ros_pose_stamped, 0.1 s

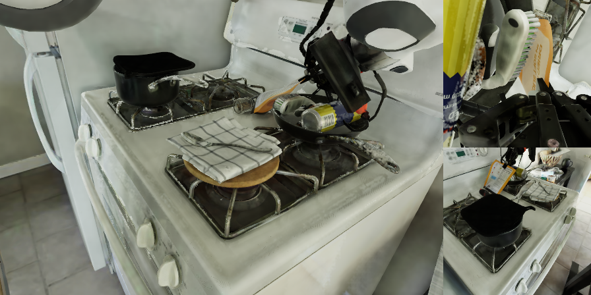R 780 6 140, 16 78 -60, -26 62 74, 1. Camera 228 -377 351, 54 65 -53, 79 -62 4
pose: {position: {x: 0.7796, y: 0.0060, z: 0.1404}, orientation: {x: -0.083, y: 0.891, z: 0.429, w: 0.128}}
gripper: {position: 0.0012}

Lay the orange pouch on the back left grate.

pose: {position: {x: 0.7786, y: 0.0124, z: 0.1744}, orientation: {x: -0.083, y: 0.891, z: 0.429, w: 0.127}}
gripper: {position: 0.0002}
